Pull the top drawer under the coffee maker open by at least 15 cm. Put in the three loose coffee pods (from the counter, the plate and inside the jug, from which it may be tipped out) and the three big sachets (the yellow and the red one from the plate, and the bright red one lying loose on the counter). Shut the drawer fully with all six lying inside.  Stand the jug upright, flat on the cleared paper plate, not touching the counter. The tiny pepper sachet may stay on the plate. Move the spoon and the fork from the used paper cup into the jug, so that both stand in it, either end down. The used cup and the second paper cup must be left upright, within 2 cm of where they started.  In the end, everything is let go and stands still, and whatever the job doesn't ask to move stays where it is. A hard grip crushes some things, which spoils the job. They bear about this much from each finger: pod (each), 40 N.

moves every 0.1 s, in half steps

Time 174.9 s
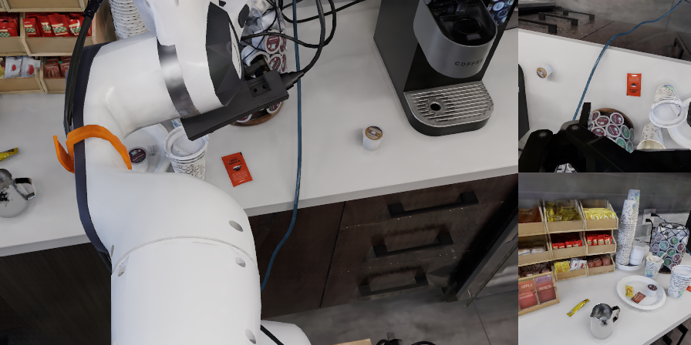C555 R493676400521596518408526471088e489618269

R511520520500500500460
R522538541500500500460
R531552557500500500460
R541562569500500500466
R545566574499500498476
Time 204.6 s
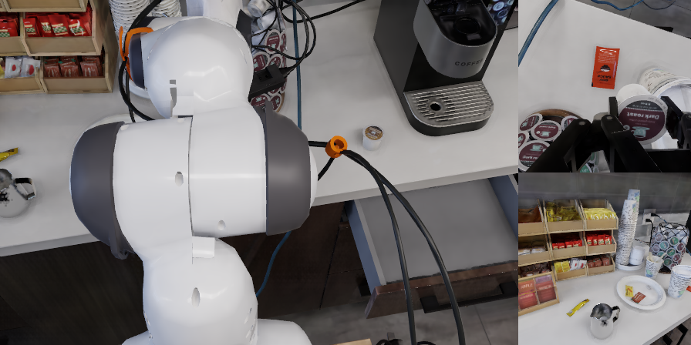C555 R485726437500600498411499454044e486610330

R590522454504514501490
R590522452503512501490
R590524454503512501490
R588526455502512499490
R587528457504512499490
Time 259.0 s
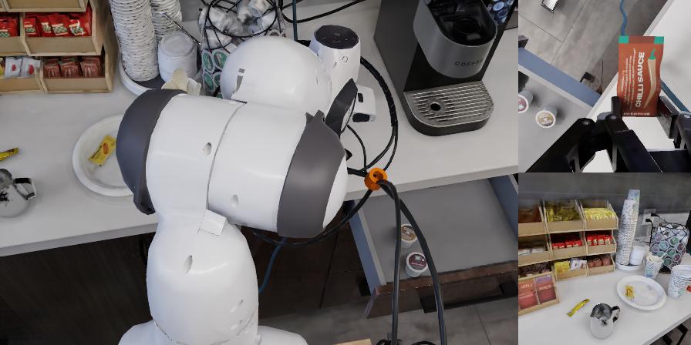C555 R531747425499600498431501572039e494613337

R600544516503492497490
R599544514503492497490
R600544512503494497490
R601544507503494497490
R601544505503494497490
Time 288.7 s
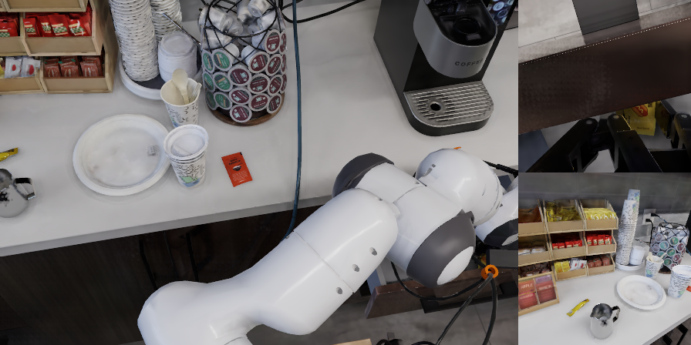C555 R633816405500600499400500508035e550680359

hold
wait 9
R499498498500502500514
R499498498500502500514
R499498498500502500514
R498498501500500500508
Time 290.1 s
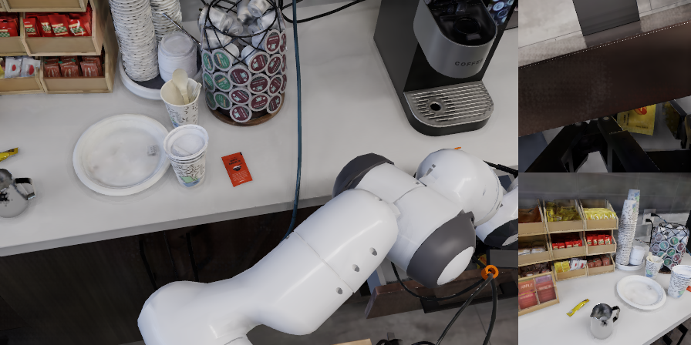C555 R633816405500600499400500508049e550679359

hold
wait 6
R488454502503498501500
R478408505504496501500
R448384515506492500500
R419374522507490502500
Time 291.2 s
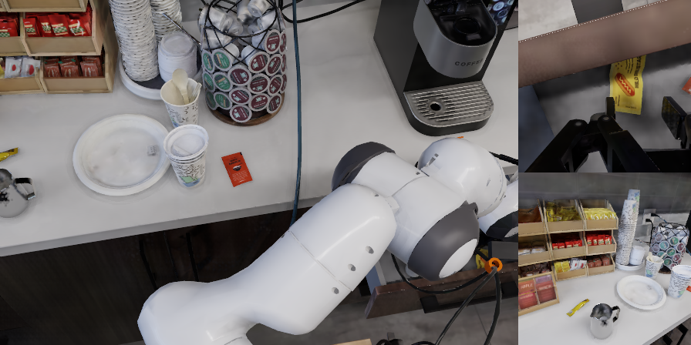C555 R630805407499600501400499507049e548671358

R390388523509486501500
R373404522508484499500
R377424516508486498500
R388438511508486498500
R403448506507488496500
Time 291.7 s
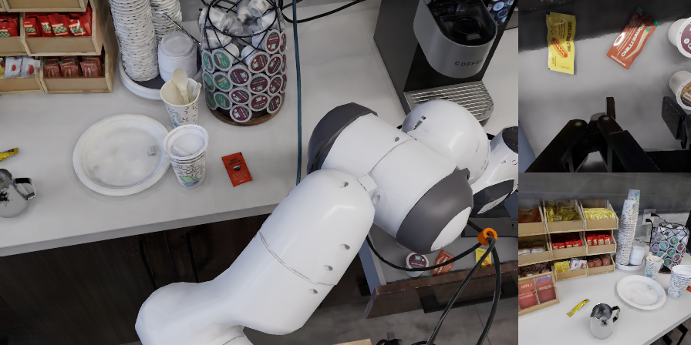C555 R609789414497600505400497500049e539649357

R411452505507490496500
R416456508509490495500
R419456509509490495500
R418458512510492497521
R418458512510492497521
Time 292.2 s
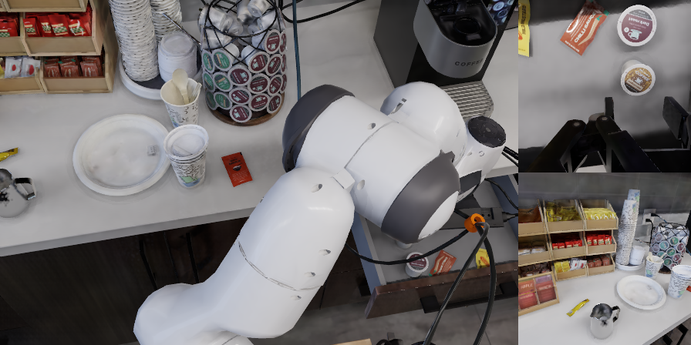C555 R592783416496600508400496494056e531638354

R418458512511492496519
R418460512511492496510
R417460510511494496500
R419462509511494496500
R420462511511494496500
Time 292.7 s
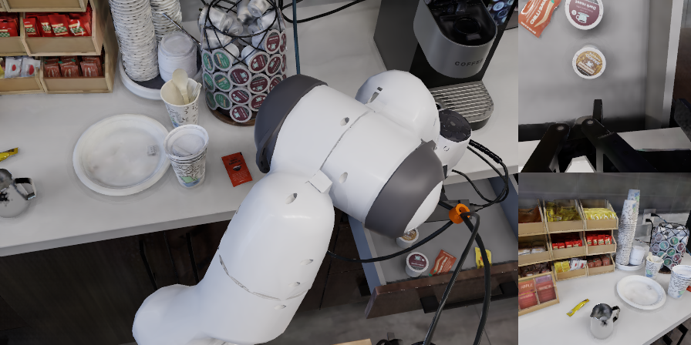C555 R574777418495599511401496489070e523629351

R420460511511492496500
R421460511511492496500
R422458513511492494500
R422456513511494494500
R423456514511494496500
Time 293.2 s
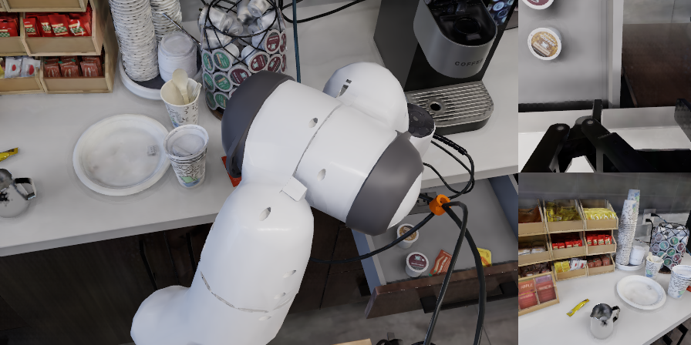C555 R556771419494599514402496483070e515623347

R423456516511496496500
R424456518511496496500
R426456520511496496500
R423458521511496496500
R421460523513496496500
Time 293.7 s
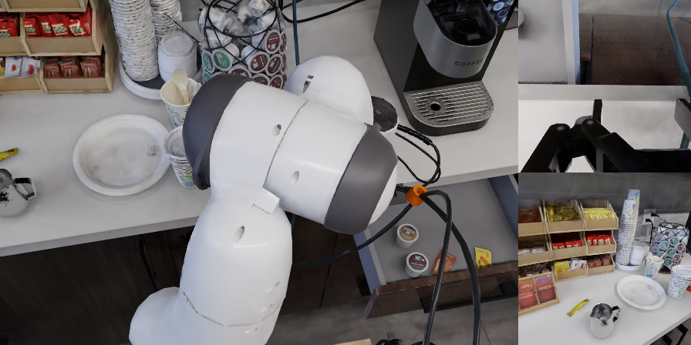C555 R539765421492598517403496477070e507617343

R422462525513496496500
R423466527513496496500
R421468530512496498500
R422470531512498498500
R421474534512498498500
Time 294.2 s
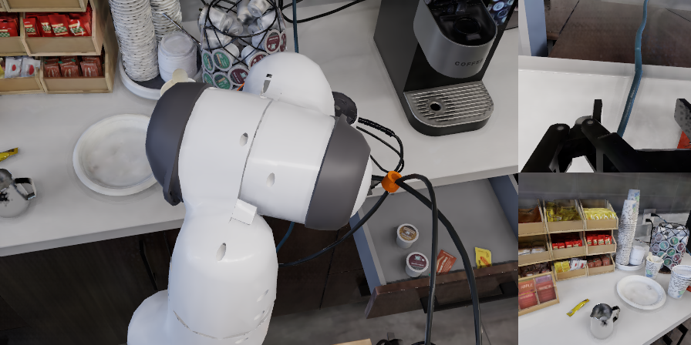C555 R521762424491597521404497472070e500614340

R422476538512498498500
R420480538512498498500
R419488543512498498500
R420496545514500498500
R426500545512500498500
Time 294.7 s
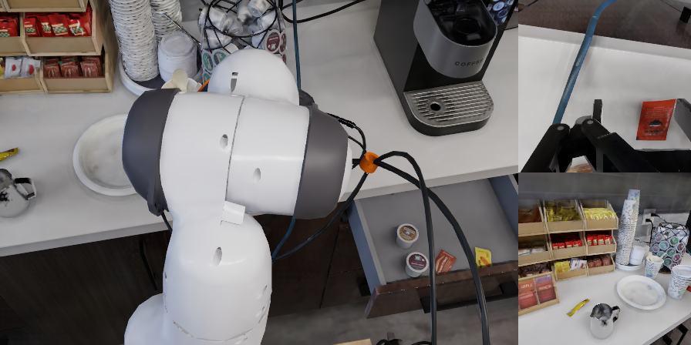C555 R504760428490597524406499466070e495614340

R448502540510502499500
R462514539508504499500
R473522540508504499500
R477526541506506500500
R477526541507506502500
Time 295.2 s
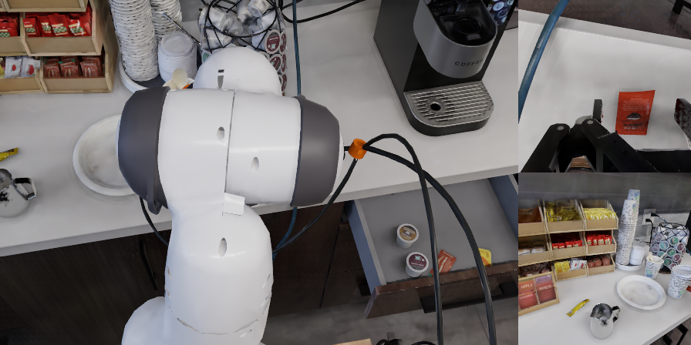C555 R495762429490596526406499465070e493615342

R482522543507504502500
R488518546506504500500
R490516547506506500500
R491514545506506500500
R493514544506504500500
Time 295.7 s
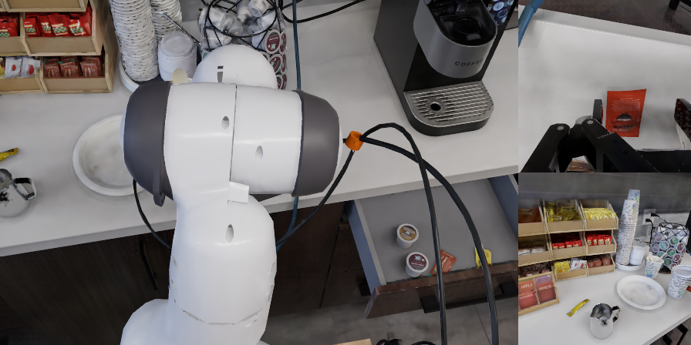C555 R491765431489596526406499465070e494616346

R497514543506504500500
R503512541506504500500
R507510540506506500500
R508506537506506500500
R508504537506506500500
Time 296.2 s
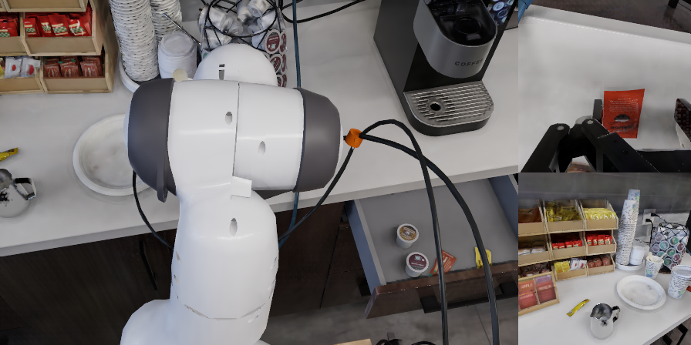C555 R490766431489596526406499465070e494617348

R508502537506504500500
R508502537506504500500
R506504532
R504506520
R503506510
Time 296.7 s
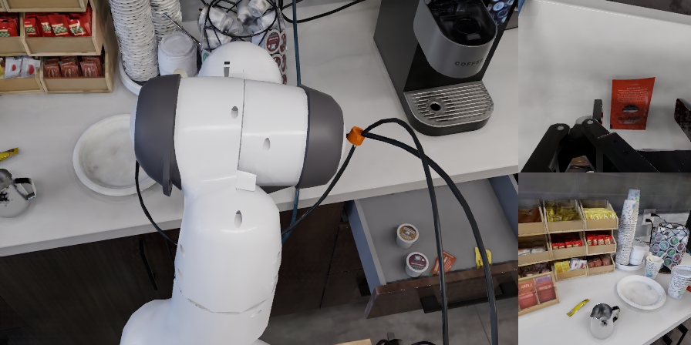C555 R491767436490595529406500466070e495619350

hold
hold
R499496498
R499494496
R501494497
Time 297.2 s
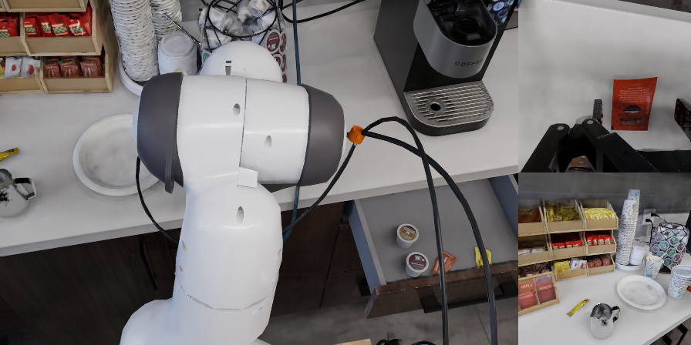C555 R491767436489595529406500467070e496619351

R501494497
R501494497
R501494497
R501494497
R501496497
R501496496
R500498494
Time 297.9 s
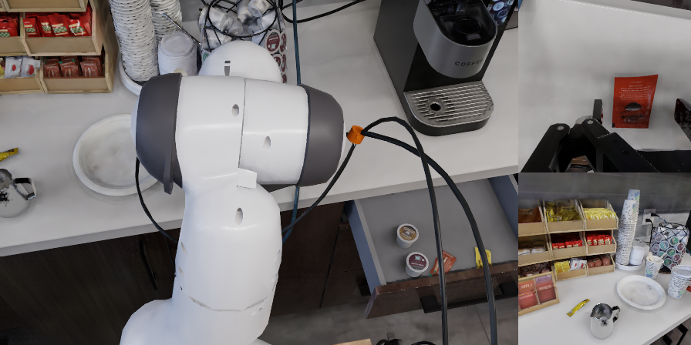C555 R491767437490595529406500467070e495619351

R500500494
R500502494
R500502494
R500502494
hold
